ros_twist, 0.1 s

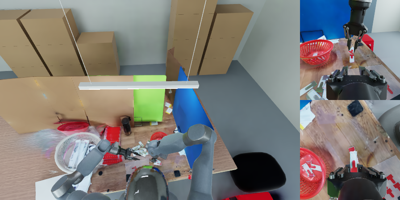R 402 -38 67, 11 -4 -99, -92 39 -11, 20. L 410 93 90, -8 -88 -47, -100 9 0, 33. Camera -73 -11 1296, 68 3 -73, 4 -100 0

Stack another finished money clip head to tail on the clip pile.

right_twist: {linear: {x: -0.024, y: 0.004, z: -0.031}, angular: {x: -0.03, y: 0.11, z: 0.13}}
right_gripper: {position: 0.000}
left_twist: {linear: {x: 0.000, y: 0.000, z: 0.000}, angular: {x: 0.00, y: 0.00, z: 0.00}}
left_gripper: {position: 0.034}
